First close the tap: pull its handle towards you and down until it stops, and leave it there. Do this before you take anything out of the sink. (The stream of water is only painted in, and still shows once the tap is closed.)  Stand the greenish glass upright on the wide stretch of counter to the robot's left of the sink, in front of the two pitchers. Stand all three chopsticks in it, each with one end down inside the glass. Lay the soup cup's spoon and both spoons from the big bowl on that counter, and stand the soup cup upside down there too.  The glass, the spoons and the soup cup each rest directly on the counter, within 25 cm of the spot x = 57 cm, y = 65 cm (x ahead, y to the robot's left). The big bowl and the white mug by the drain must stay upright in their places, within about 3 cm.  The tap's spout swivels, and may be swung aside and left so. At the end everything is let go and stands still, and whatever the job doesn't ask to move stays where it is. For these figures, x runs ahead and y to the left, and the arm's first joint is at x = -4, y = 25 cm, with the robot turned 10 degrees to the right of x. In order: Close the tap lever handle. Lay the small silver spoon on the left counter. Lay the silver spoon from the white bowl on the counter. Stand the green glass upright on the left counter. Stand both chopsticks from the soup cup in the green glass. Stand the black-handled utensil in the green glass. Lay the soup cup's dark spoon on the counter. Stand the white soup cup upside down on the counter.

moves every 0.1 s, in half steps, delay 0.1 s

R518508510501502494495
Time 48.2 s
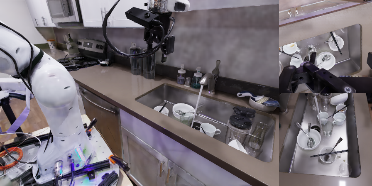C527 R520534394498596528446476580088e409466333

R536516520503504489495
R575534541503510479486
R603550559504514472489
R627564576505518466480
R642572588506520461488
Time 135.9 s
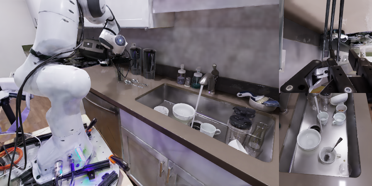C527 R449564555473547584405501469030e444478407

R566486360483500499500
R581510343474498500500
R589548341463498502500
R591576344457498503500
R592592349455498504506
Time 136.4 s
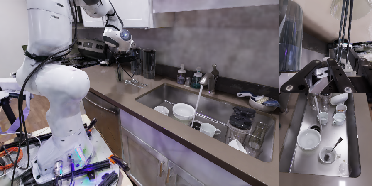C527 R466564536478557579404501473030e444471396

R591598354454498505506
R590598357454500505506
R591596359451500505500
R590594361453502504500
R590594361453502504500
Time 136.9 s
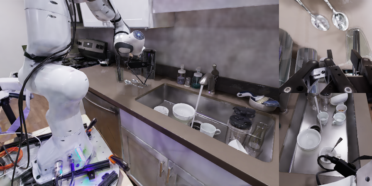C527 R487582513481577561403496475038e448470392

R591596363452502502500
R593600362449504501500
R595600361448504499505
R595598361447506498505
R595596358447506495500
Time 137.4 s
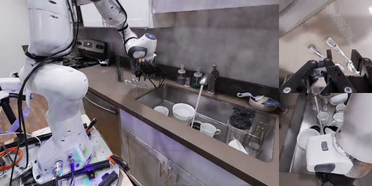C527 R507597490485591538403493479041e454471393

R595592358447508495500
R597590357446508493500
R600586358445508492500
R596582360446508489500
R593578362448508488500
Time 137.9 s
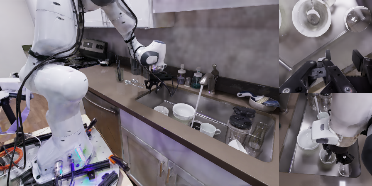C527 R526612464493599511401495485043e459476397

R578568379453508489500
R565558396458508489500
R546542422465506493500
R533530439471504495500
R519518458477504498500
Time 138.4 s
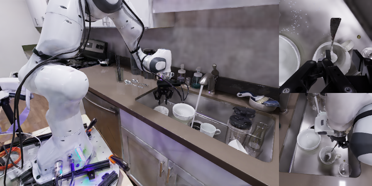C527 R540623446501599490401500488043e463482403

R509508469483504499500
R503504475487504501500
R500502477489504502500
R500502477489504502500
R500502477489504502500
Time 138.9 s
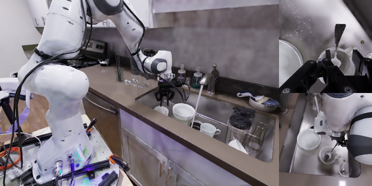C527 R542624444502599486401501489043e464484405

R500502481491502501500
R500502488493502500500
R500502496
hold
hold
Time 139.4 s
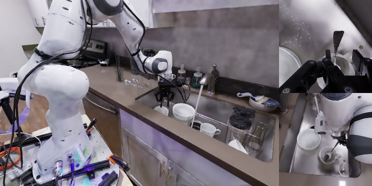C527 R542625442502598481400500490043e464484405

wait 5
R500518496
R500538493
R501550490
R504558491
R506558494
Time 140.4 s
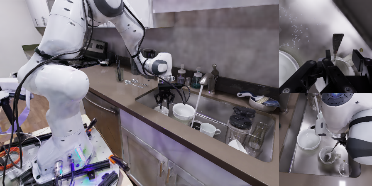C527 R541628440501598479400499490043e464486407

R506556499507500500500
R504550502508500502500
R504546502510500501500
R504534507510500501500
R502522511510500501500
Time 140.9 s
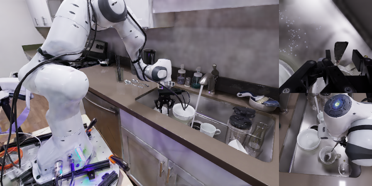C527 R542636437502597477401500490043e467490410

R501514513510500501500
R500508514510500501500
R500508514511500503500
R500508514511500503500
R499508510508500502500
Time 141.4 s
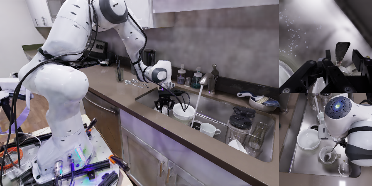C527 R542638437502598478401500490043e467491410

R500504504
hold
hold
hold
hold
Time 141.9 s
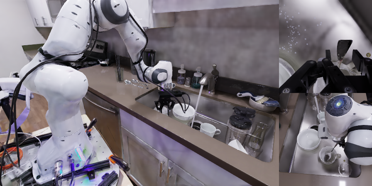C527 R542638438501598482401499490043e469491409

hold
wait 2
R499500498500500500460
R499500498500500500460
R499500498500500500461
R499500498500500500471
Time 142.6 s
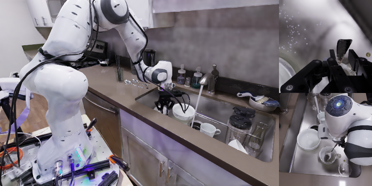C527 R542638439501598482401499490025e469491409

R499500498500500500480
R499500498500500500485
R499500498500500500485
R499500498500500500485
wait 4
R500478500
R499456503
R499418506
R499384506
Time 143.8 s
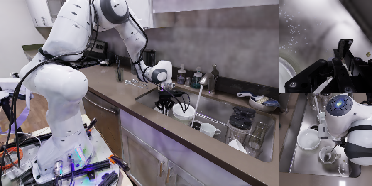C527 R542638439502598482401500490015e468490409

R489356509
R480340510499498503490
R461338524507498503490
R447342536511498503490
R424356556521496503490
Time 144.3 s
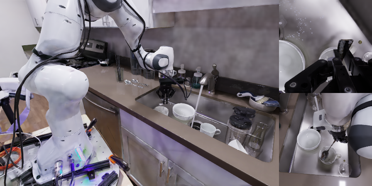C527 R542616445501599487401500489015e462480401

R406370573526494505490
R382394590535490507490
R364412603540488511490
R350434603541484510490
R343452596541480510490
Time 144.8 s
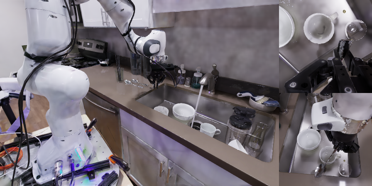C527 R525597462498600507401499483015e454469389

R332474579536474508490
R325490564531470509490
R322504552526468507490
R322510547524466509490
R323512544521464508490
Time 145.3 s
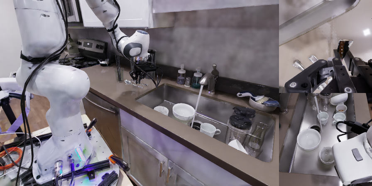C527 R494596478488595527406497466015e446465384

R323514544521464508490
R330516545521466508490
R334520544523466507490
R363538533517474504490
R391556525513480502490
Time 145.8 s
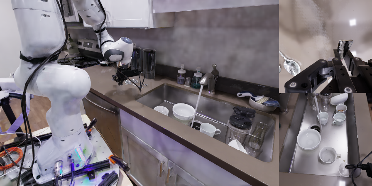C527 R461601486475590536415498447015e441465386

R432564516507488500490
R461564513503492501490
R482552513
R494540520
R496520528
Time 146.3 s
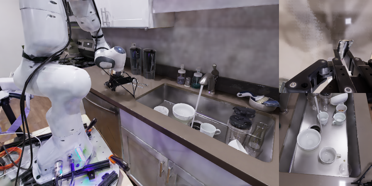C527 R450612484472589536419498441015e440468392

R497508530
R496500531
R497494530
R496494528
R495494526
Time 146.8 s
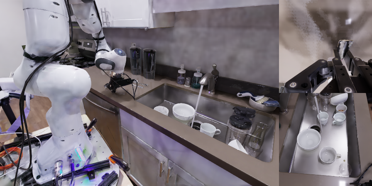C527 R450614485472589536419499441015e441469395

R498496523
R498500515
R500502507
hold
hold
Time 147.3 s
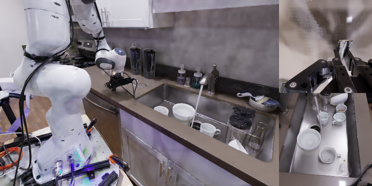C527 R449614488472588537420499441015e441470396

hold
hold
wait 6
R499498498500500500520
R499498498500500500520
R499498498500500500520
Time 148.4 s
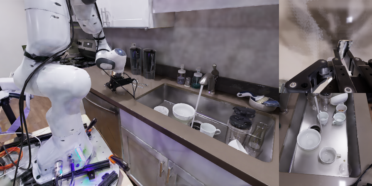C527 R450614488471588537420499441020e441470396

R499498498500500500511
hold
hold
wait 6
R501478497
R501458497
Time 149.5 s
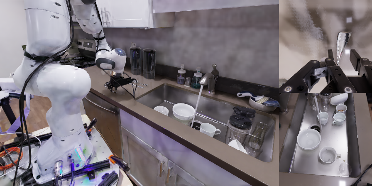C527 R450614488471588538420499441035e441470396

R528432488496504498500
R552414474491508496500
R598424453485514495500
R632440436480520494500
R656464424475524494500
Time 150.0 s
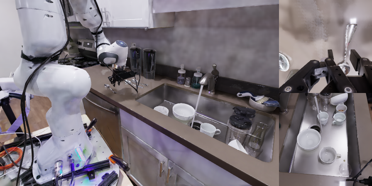C527 R459602488477590537417502444035e441466388

R663480422472526494500
R661502421469534496500
R657516423466542498500
R649542426463556502504
R646566428460568504500
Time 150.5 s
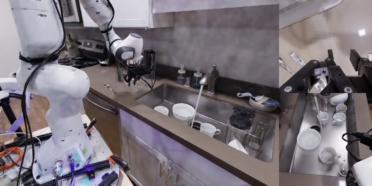C527 R489598474487595528407498463036e445465382

R631598430458576508500
R620620435456582509500
R607634438456584509500
R601640439456586509500
R597642440456586509500
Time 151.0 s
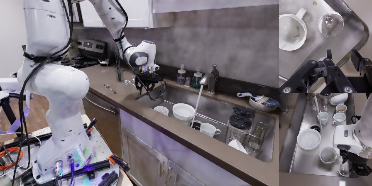C527 R510612460491599512401489513040e453470391

R595640441456584509500
R588624448460574508500
R579610456465564505500
R564586470473550505500
R548566479479540504500
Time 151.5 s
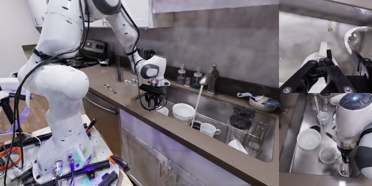C527 R522633448487599497419492558040e462483405

R534544491485526502500
R524528497489514502500
R516516499491508501500
R512512497493506500500
R511510495493504500500
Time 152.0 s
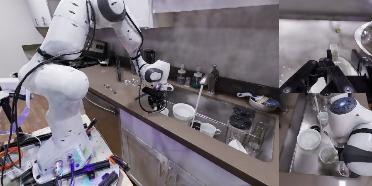C527 R526638447486599493427494568040e465489410

R510512494493504500500
R511512495493502500500
R508510497
R504508500
hold
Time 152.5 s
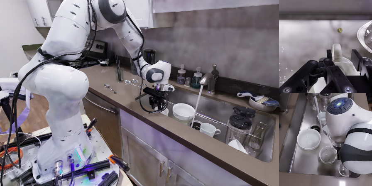C527 R527639447485598492429495570040e466490411

hold
R499496498
R500494496
R501494494
R500496496
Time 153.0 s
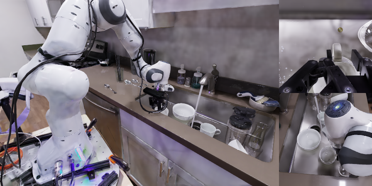C527 R528640447485598490428496570040e465491412

R498496497
R496496498
R496496498
R497496499
R496514500
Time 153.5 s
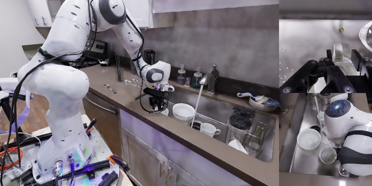C527 R528640447486598490428497569040e465492412

R495532503501502502500
R494550506501504502500
R495568508
R499572510
R507570515506504499500
R511566517506504499500
R511560517508504497500
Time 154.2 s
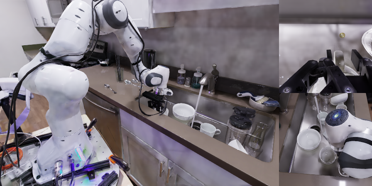C527 R525648445484598488428497569040e467496414

R510556515508504497500
R507554515508504497500
R507544515508504497500
R508534516509504499500
R511524517509502499500
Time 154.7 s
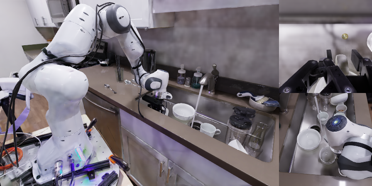C527 R525654445484598487429498570040e469500416

R511520517509502499500
R510518515509502499500
R507520515507502500500
R506518510506500499500
R506514506
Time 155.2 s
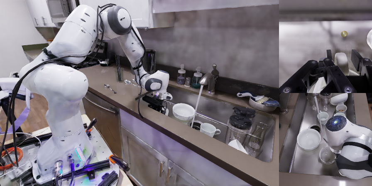C527 R526655447484598490429496571040e470501416

R505508504
hold
hold
R501496502
hold
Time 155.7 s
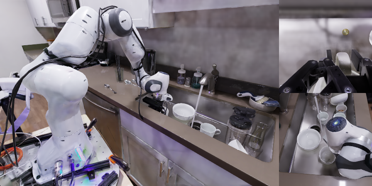C527 R526657447485598491429495570040e471502417

hold
hold
R500498500500500500461
R500498500500500500461
R500498500500500500464
R499498498500502500474
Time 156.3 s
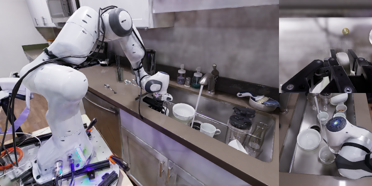C527 R527657447485598491429496570022e471502417

R497498499500502500483
R497498499500500500483
R499498498500500500483
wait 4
R499474498
R500452496
R503416493
R503384489
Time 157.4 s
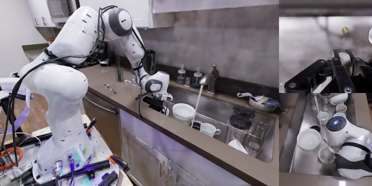C527 R527656448485599492429495570017e470501416

R501358483495494503490
R495344477490488504490
R496354474480466503490
R499368475472446501490
R499398475465430501490
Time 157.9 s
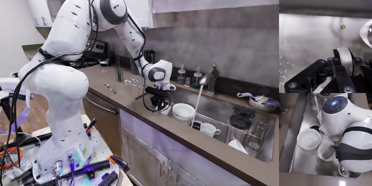C527 R530636447486598488423496564017e466491411

R504420476462420503490
R512436478459416502490
R522440479458414500490
R530440479457412499490
R532438480457412499490
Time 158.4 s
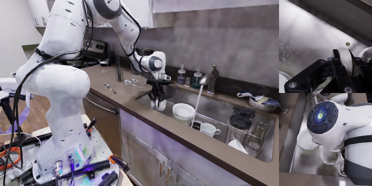C527 R530625445496593464402503519017e460487410

R533436482456414497490
R534434483455416495490
R529430486449422490490
R523428488446430484490
R514428492442442475490
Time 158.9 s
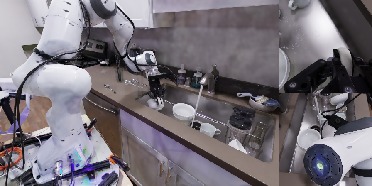C527 R533619443521582447406502466017e454487413

R507430496439452467490
R506430501439460458490
R508432505439464451490
R507428515441466447490
R506424525443468446490
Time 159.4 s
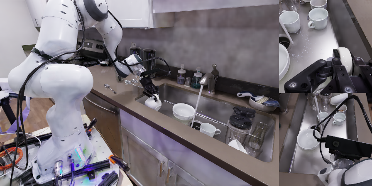C527 R530612443549557434421498439017e444490419

R494424544455476455490
R481424561470482462490
R473424571484488475490
R471424575493492481490
R468426569500496488490
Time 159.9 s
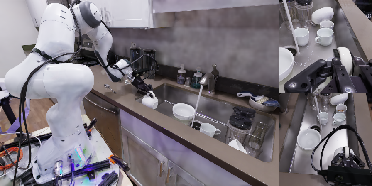C527 R523606449565535433429496429017e434496425

R465430564504500495490
R459430556508502502490
R455428552511504507490
R451426547514504510490
R449426546515504512490
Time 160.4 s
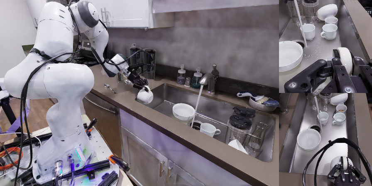C527 R516601460566539436431498428017e431494423

R439432554517502516490
R430436565521500518490
R423442574523500521490
R422448579525498522490
R422454579525498522490
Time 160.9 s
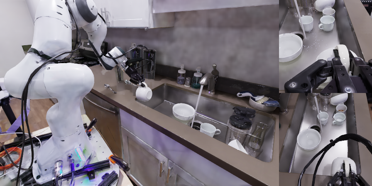C527 R509596466560551438429498430016e432489419

R427460579525498522490
R429466579526498524490
R433472577526498524490
R433478577526498524490
R424488585528496525490
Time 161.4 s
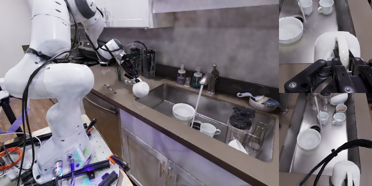C527 R499592475553565445429498430017e432485416

R416500592529496527490
R417506590528496525490
R422518584526498524490
R432528576525500522490
R439540569523500521490
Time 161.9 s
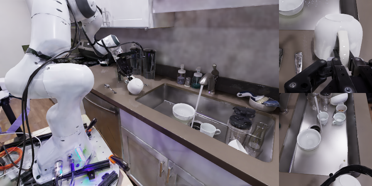C527 R484594489542580457430498428017e432483414

R442546566522500520490
R452554558518500517490
R459564551516500514490
R473566540512500511490
R483568529510500508490
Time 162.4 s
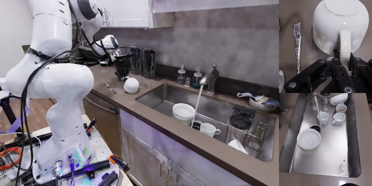C527 R474601498533589468431499428017e433484415

R493550519506502506490
R501532509
R505518504
R505510504
R505508504
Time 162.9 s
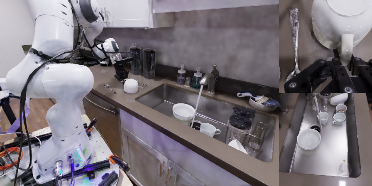C527 R473607501530591471431499428017e434487418

R504508502
R504508502
R504508502
R502506503
R502504503
R500502504
hold
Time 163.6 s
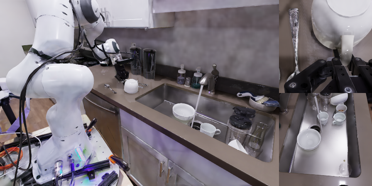C527 R473609501529591471431499428017e434487418

hold
R499496503
R499496503
R498496501
R498496501
R500496500
R499496498
R499496498500500500523
R499496498499500498523
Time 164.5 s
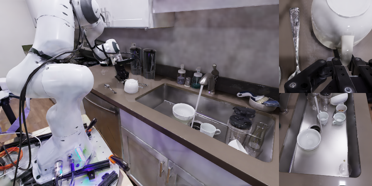C527 R473609502529591471430499428017e434488418

R499496498499500498523
R500498496499500498515
R499500491497500499506
R499500491
R499500491
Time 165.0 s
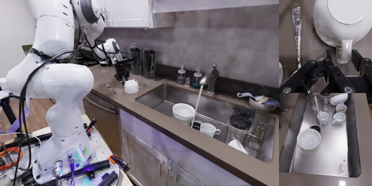C527 R473608502530591471430500428040e434488418

R500500493
R501500494
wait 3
R501482497507502503500
R501462497513506506500
R500428493527514514500
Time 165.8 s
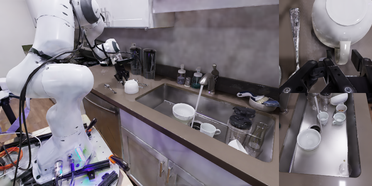C527 R473608502529591470430499429040e434487417

R498400489540522522500
R493392481551528532511
R489396471557532535511
R482414464560534536517
R475430459560532536509
